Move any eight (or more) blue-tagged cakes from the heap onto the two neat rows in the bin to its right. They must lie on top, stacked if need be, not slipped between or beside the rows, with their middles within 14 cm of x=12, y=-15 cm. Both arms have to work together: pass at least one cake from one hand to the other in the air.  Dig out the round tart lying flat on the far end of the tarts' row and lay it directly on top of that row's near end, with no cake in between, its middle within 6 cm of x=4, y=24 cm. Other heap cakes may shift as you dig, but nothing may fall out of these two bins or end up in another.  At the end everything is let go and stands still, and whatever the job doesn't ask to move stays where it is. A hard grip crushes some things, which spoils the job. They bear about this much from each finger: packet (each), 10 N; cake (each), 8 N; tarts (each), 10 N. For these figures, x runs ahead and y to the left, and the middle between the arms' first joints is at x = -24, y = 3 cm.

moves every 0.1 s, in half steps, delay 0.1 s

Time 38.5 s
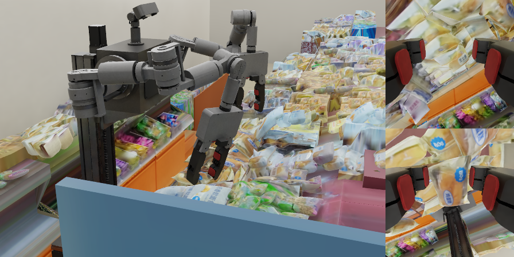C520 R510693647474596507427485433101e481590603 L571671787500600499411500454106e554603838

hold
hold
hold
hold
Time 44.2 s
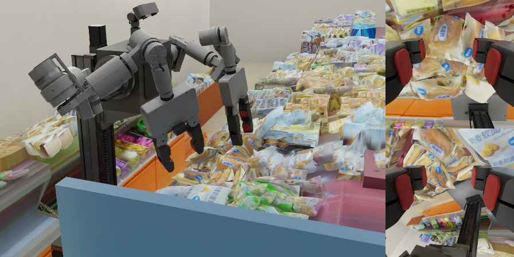C520 R492658616516588544418536457106e414588549 L557678716522598504451515414106e544606767

L505518502
L503516501
L498512488500494500500
L494508472500486500500
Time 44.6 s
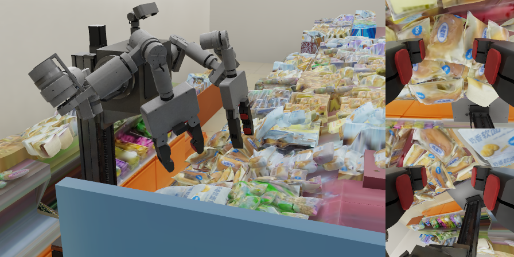C520 R492658616516588544418536457106e414588549 L557681716521598505453515413106e543609766

L494504466499482498500
L491504463497480499500
L491502463498480501500
L494500468500482500500e484446480
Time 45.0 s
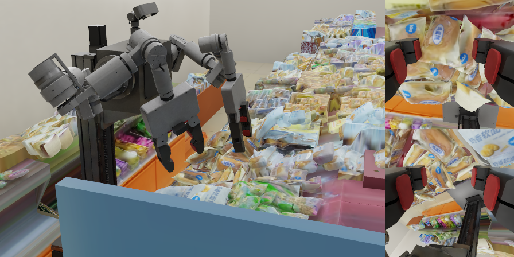C520 R492658616516588544418536457106e414588549 L556682709521598508465515408106e539606761

L497500482500490500500
L499500492
hold
hold
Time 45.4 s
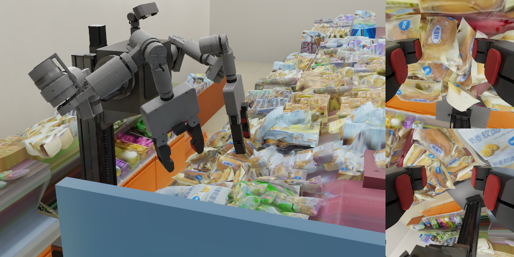C520 R492658616516588544418536457106e414588549 L555682706521597508469515406106e538601760

hold
L497500503498506494500
L495502508497510491500
L496504512494512489500
L496504512493514488500e504566511
